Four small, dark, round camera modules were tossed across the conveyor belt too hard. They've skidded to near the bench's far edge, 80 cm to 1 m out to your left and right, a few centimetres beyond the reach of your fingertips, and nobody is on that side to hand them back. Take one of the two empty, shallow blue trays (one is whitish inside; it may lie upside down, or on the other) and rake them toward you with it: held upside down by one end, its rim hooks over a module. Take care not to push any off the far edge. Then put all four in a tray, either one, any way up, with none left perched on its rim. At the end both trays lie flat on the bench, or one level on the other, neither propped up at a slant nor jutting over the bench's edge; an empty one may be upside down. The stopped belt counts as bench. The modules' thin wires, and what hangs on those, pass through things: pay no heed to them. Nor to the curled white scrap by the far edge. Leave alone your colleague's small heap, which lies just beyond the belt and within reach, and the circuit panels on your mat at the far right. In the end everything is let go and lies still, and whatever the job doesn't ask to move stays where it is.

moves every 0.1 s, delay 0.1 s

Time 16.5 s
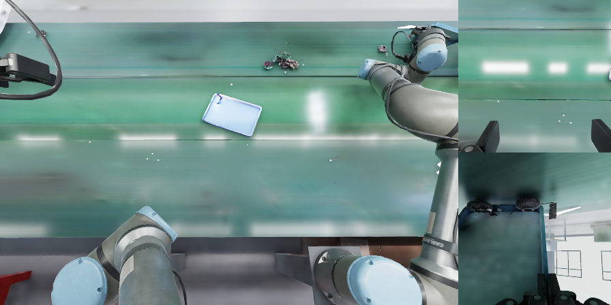C567 R708661453551528582415501552006 L407589323500589546600499502088

R469496465501504500495
R470495464
R470496463500502500495
R470497464500502500495
R471496465
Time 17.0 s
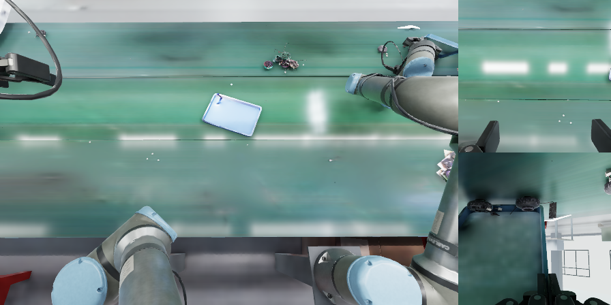C567 R696661438554528579417501556006 L407589323500589546600499502088

R480495477
R489494488501501500495
R499486504
R504479510
R506476511
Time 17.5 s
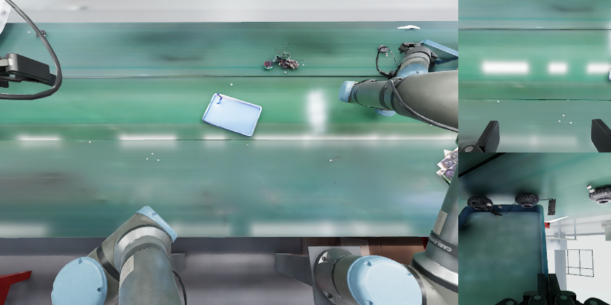C567 R691657433555528579418501557006 L407589323500589546600499502088

R505480507
R502487503
R501492502
R501497500
R501497500
